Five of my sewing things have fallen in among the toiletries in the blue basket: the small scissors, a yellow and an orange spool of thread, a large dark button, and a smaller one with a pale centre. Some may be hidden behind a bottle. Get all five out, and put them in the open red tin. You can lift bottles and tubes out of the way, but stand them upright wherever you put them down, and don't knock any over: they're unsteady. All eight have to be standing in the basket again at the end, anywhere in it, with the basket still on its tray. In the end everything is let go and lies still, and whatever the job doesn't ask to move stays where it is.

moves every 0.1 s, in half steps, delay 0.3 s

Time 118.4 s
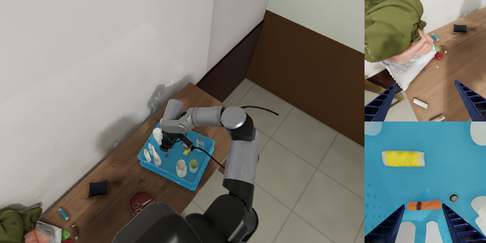C560 R484768369499600499444499417070e543670343 L378720213474559576594499533103e454678129

R501502499500500500488
R500500497500500500488
R501500499500500500488
R500500500499500499494
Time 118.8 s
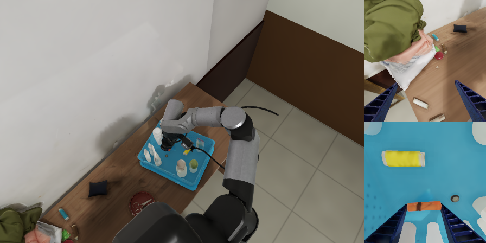C560 R484768369499600500443500418060e543670343 L378720213474559576594499533103e454678129

R500500500500500500494
R500494500500500500494
R500486500500500500504
R500482500
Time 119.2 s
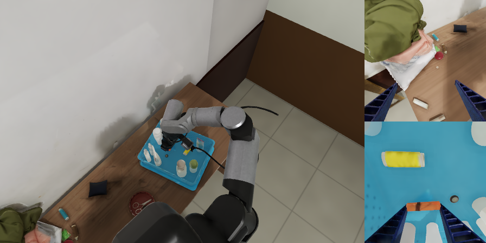C560 R485768369500600499444499417058e543670343 L378720213474559576594499533103e454678129

R497480500
R497486500
R497494500
hold
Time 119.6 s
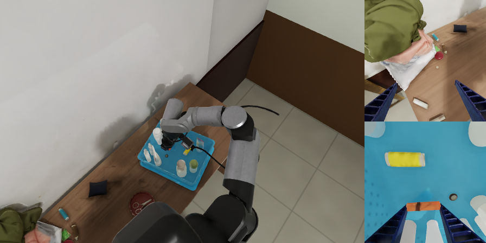C560 R485766369500600500443500418058e543669343 L378720213474559576594499533103e454678129

hold
R497490500500498500500e500496500
R493470499500494500500e496484499
R484442497500488500500e494466498
R483418493501482499500e493452493
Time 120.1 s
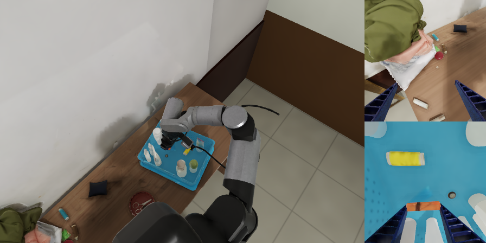C560 R485765369500600500444500417058e543668343 L378720213474559576594499533103e454678129

R481398488501478499500e494442489
R483386483503476500500e498438485
R489382477503476500500e504436480
R497384468500476500500e507438477
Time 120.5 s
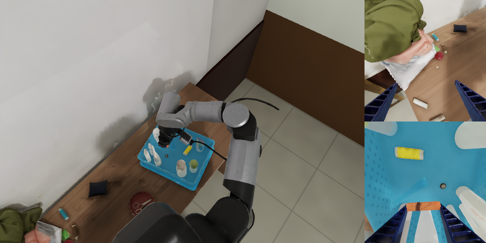C560 R482752367501600499452500412058e542661342 L378720213474559576594499533103e454678129

R501388466500476500500e511442475
R505400464500478500500e514450475
R506418466500480503500e514460478
R507438474500484503500e516472482
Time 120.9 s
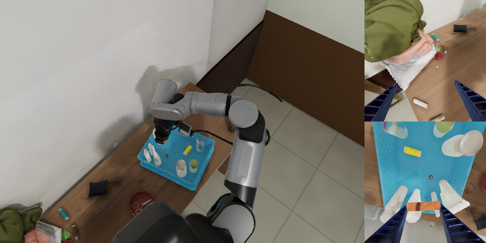C560 R480729362501600500468500405058e543649338 L378720213474559576594499533103e454678129

R506462484500492500500e508484488
R502486491e501494496
hold
hold
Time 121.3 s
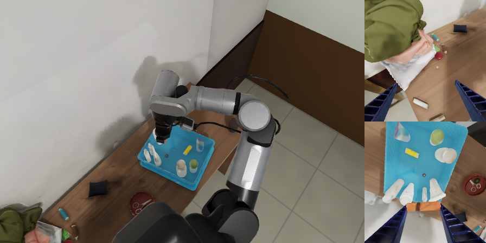C560 R481714356500600500481500402058e546641334 L378720213474559576594499533103e454678129

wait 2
R491506498e493500502
R468524491505498497500e470498503
R436548476511494496500e441494506
R415574451514490496500e417496507
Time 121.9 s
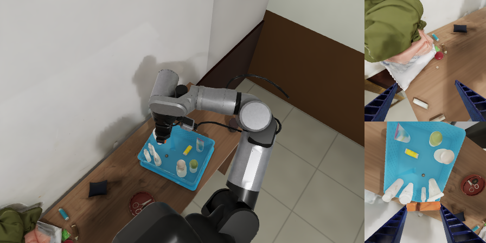C560 R481713355500600500481500402058e545641334 L378720213474559576594499533103e454678129

R406596425511486496500e398502503
R406614395507482498500e385510497
R418624369503480500500e382518489
R441624346494478500500e384526483
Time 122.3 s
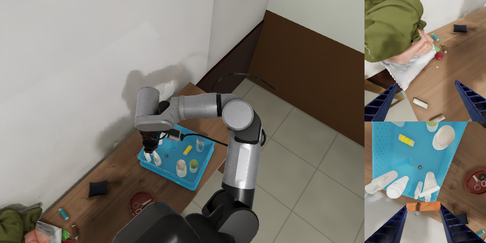C560 R467724349501600508484508402058e533640334 L378720213474559576594499533103e454678129

R466616336487478499500e397530478
R489598346486480498500e412532476
R505574374486484498500e435528480
R509544423491490498500e462518485
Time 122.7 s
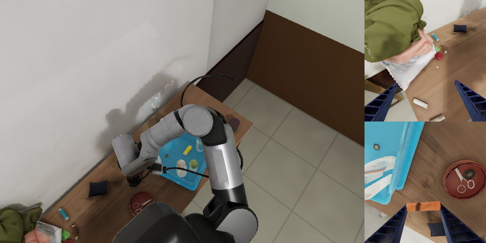C560 R451748321499600508497508400058e510644332 L378720213474559576594499533103e454678129

R507518471e484508494
R501504493
hold
hold
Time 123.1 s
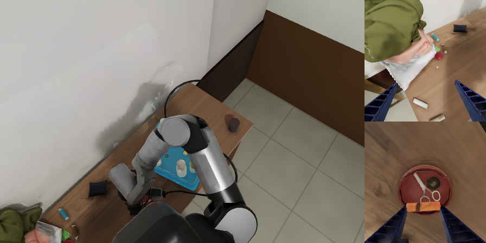C560 R451760300500600500506500400058e498648329 L378720213474559576594499533103e454678129

hold
R500508497
R500514497
R501514499e505532518
R500512500e510540522
R499512499
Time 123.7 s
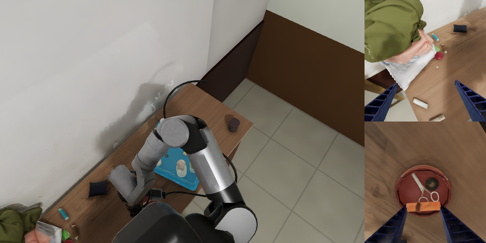C560 R451761300500600500506500400058e498649328 L378720213474559576594499533103e454678129

R497510500
R499510501
R499506501499500501514e508526512
R499502501499500499507e509524514
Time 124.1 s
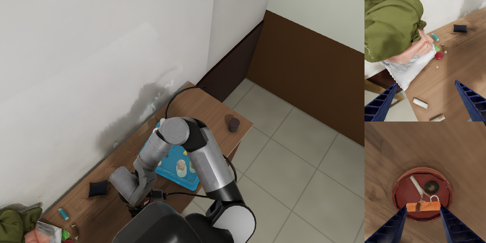C560 R451764299500600500507500400058e498654331 L378720213474559576594499533103e454678129

hold
hold
hold
hold
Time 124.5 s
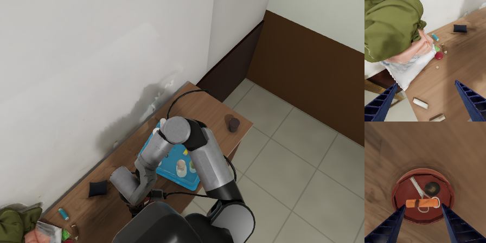C560 R451765300500600499507499400067e499658333 L378720213474559576594499533103e454678129

hold
R500494500
R500488500
R499482501
R500482500e513506509
R500484500501500501494e512510511
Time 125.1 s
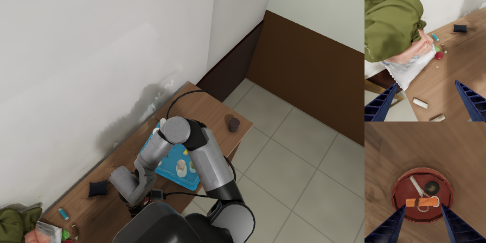C560 R451765299501600499506499400066e499658333 L378720213474559576594499533103e454678129

R500488497499500501494
R500492500499500501488
R501498501500500500488
R501500499500500500488
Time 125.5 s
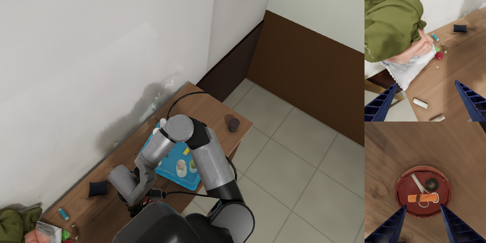C560 R451762300500600500506500400063e501658334 L378720213474559576594499533103e454678129

R501500499500500500488
R500500500500500500488
R500500500500500500488
R500500500500500500489
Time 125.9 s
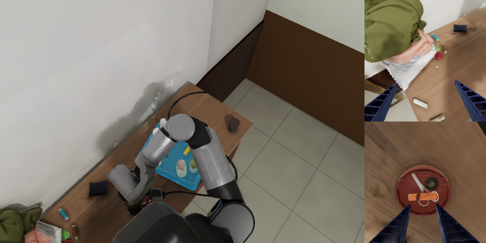C560 R451761300500600499506499400048e501658334 L378720213474559576594499533103e454678129

R500500500500500500493
hold
hold
hold
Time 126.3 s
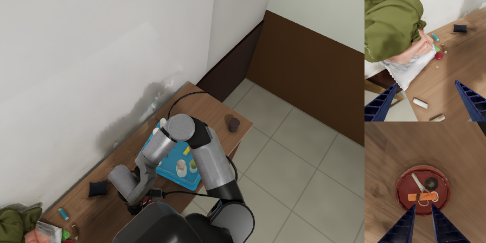C560 R451761300500600499506499400030e501658334 L378720213474559576594499533103e454678129

R499494504e507500504
R498478520497502503500e528502514
R498456544492504506500e558502528
R504436568491506510500e587502534
R514422590492508512500e607502533
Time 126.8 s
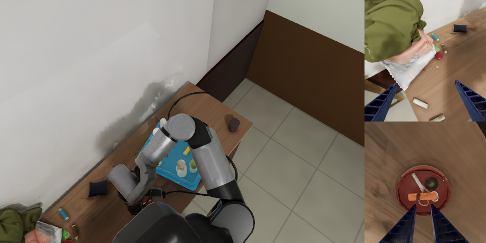C560 R451760300500600499507499400028e501658334 L378720213474559576594499533103e454678129

R532412606492508512500e622502525
R551406617497508513500e633498513
R571404619501508514500e637490499
R586406608504506511500e629486484
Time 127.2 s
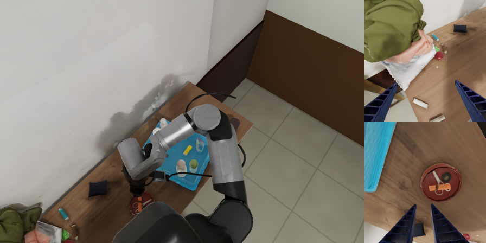C560 R453746315493600493504493400028e522658341 L378720213474559576594499533103e454678129

R592414595506504508500e615482473
R587426574507502507500e593482467
R571442552507502504500e569484470
R544464528e538488481
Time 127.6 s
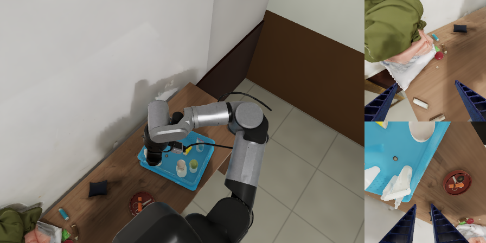C560 R469727338485599494502495400028e547657340 L378720213474559576594499533103e454678129

R518486510e515496492
R503498503
hold
hold
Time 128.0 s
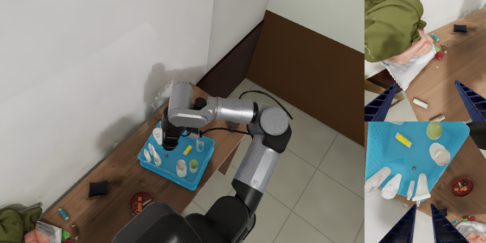C560 R481717347483598498501499400028e560654335 L378720213474559576594499533103e454678129

hold
R492524512501502499500e493508505
R480588535501510499500e478528518
R475664550498518496500e466556529
R490712545497518495500e464574529
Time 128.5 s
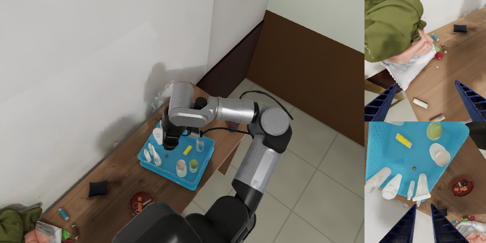C560 R481718348483599499501499400028e560655336 L378720213474559576594499533103e454678129

R507706522497512495500e472576523
R517644502497508495500e484556512
R510562495e493524505
R503512500
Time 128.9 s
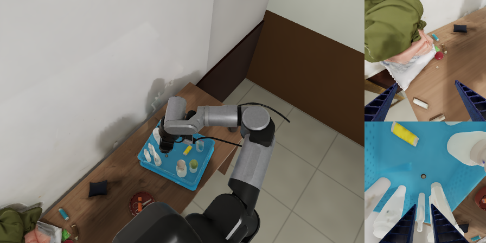C560 R477750357484599502491500400028e554664340 L378720213474559576594499533103e454678129

hold
hold
hold
R500510500
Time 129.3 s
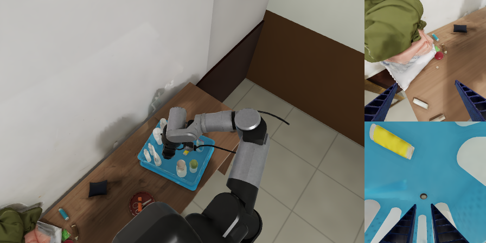C560 R478763356486599501489499401028e552670341 L378720213474559576594499533103e454678129

R500520500
R501518499
R501516499
R500518500
R501518499
R500512500
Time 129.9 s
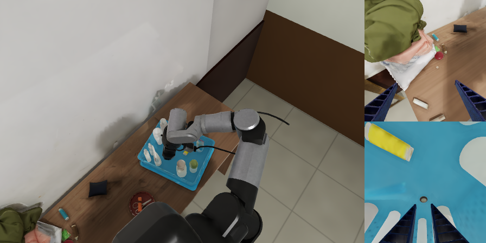C560 R478765356486599501489499401028e552671342 L378720213474559576594499533103e454678129

R500508500
R500508500
R503508500
R501506499500500500494
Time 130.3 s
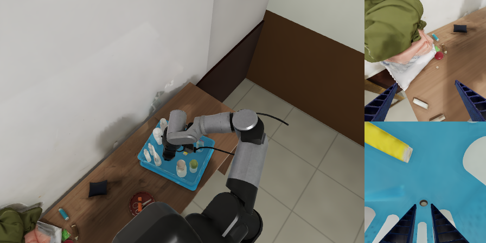C560 R478768357486599501489499401028e551673342 L378720213474559576594499533103e454678129

R500504500500500500494
R503504500499500499488
R503504500499500499488
R504504501501500499489
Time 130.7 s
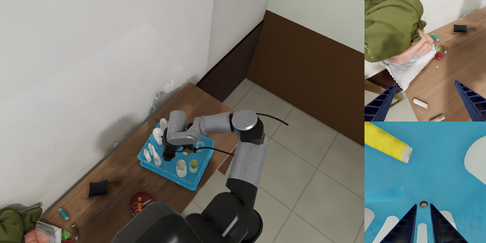C560 R478769357485599501489499401025e551673342 L378720213474559576594499533103e454678129

R503504500501500499492
R504504498499500499492
R504504498499500499495
R504502498500500500495
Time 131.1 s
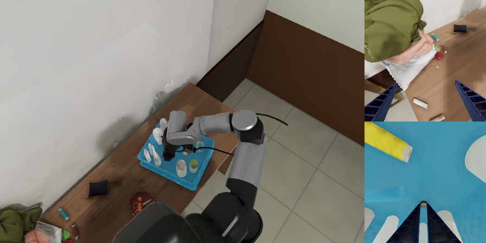C560 R478769357485599501489499401014e551673342 L378720213474559576594499533103e454678129

R504494498501500499504
R504486498
R500478500
R494474500
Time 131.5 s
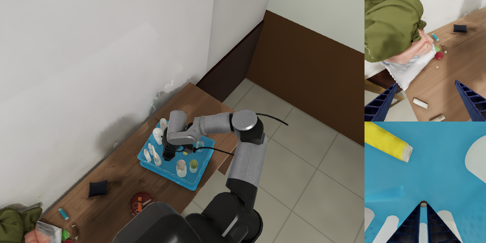C560 R478769357486599501489499401014e551673342 L378720213474559576594499533103e454678129

R494472500
R494472500
R494480500
R493490499
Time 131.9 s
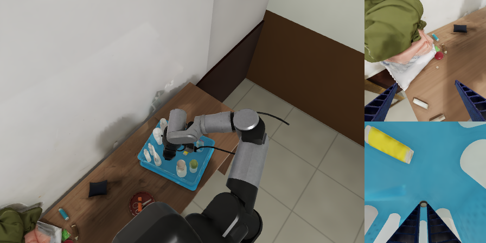C560 R479766356487599501488499401014e552671342 L378720213474559576594499533103e454678129

R496494499
R494494500
R494494500
R494494500
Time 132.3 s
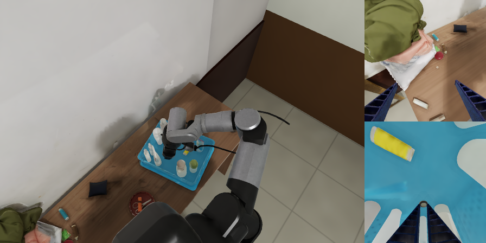C560 R479763356487599501488500401014e552670341 L378720213474559576594499533103e454678129

R497498500
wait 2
R496468502e504486498
R489390501500500506500e516456490
R487306491501500511500e533426478
R498268469502494513500e543416466
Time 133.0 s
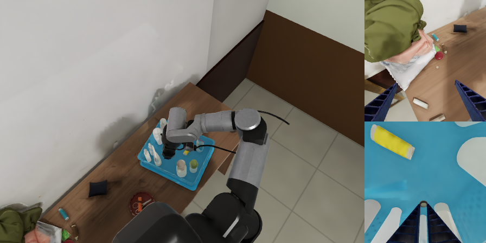C560 R479762356486599501489499401014e553669341 L378720213474559576594499533103e454678129

R514292451504490511500e544430462
R517364459505490510500e534456471
R509444481504494504500e515484486
R502490494
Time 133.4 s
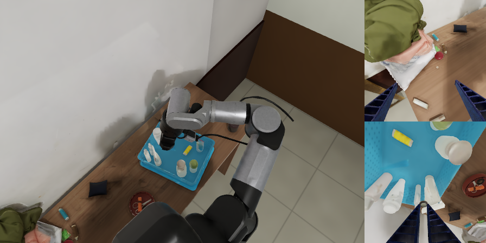C560 R478725351481598499490498400014e559657337 L378720213474559576594499533103e454678129

hold
hold
hold
R494508498499502499500e492504506
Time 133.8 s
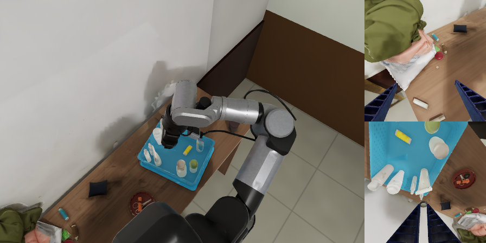C560 R480713347478597501494499400014e562652334 L378720213474559576594499533103e454678129

R474528490e473510516
R449556476497502495500e448516529
R428582455495500493500e420524536
R412598436498496493500e402528536
R410608415499494492500e386530530
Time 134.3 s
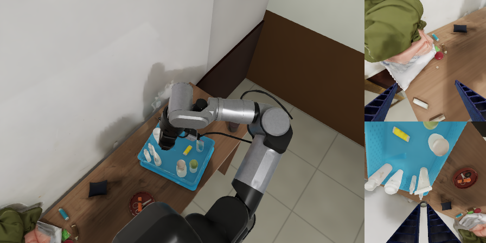C560 R476717346479598501492499400014e558654336 L378720213474559576594499533103e454678129

R414610395501492493500e375530520
R426608381501488496500e374530506
R443602375501484496500e379528495
R460592379501484496500e389524484
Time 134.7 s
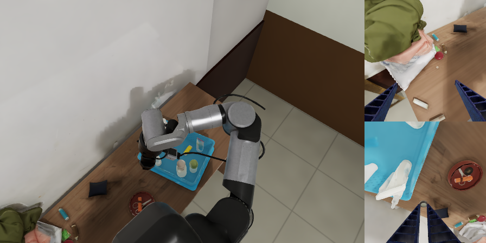C560 R458737332483599500493499400014e538659342 L378720213474559576594499533103e454678129

R476576394500486497500e407518479
R492556418500488497500e432514480
R499534453500492497500e459508485
R500514482e484502494
